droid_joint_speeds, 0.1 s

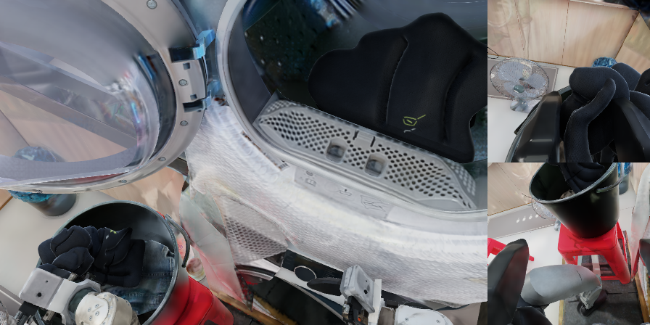R joints 18 -26 -1 -51 38 60 33, 183 -41 -192, 42 82 -39, 75 -55 -36, 78. L joints -9 27 11 -1 -46 22 56, 305 371 -239, 54 74 -40, 83 -56 9, 34. Camera 82 71 404, 53 -9 -84, -17 -98 0

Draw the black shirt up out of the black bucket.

[0.00, -0.09, 0.03, 0.02, 0.11, -0.07, -0.12, 0.00, 0.14, 0.32, 0.18, -0.71, -0.38, 0.51, 0.08, 1.00]
